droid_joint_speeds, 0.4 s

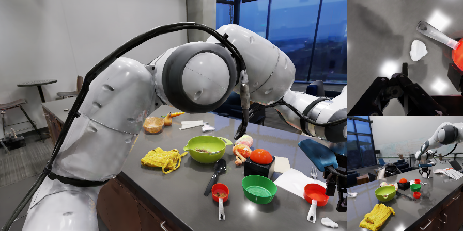R joints -21 33 -10 -90 7 123 25, 612 -334 83, 0 0 -100, 84 54 0, 61. Camera -34 -334 537, 66 68 -32, 71 -71 -6

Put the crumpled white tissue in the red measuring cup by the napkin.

[-0.01, 0.13, 0.01, -0.12, 0.07, 0.24, 0.01, 0.42]
